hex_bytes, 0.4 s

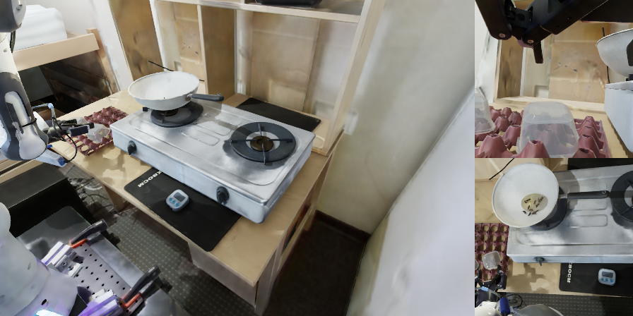R -584 493 777, 35 31 88, 93 -4 -36, 85. Camera 624, 0 65 76, 100 1 0

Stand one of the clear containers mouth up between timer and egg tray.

8487528318348437F50A0
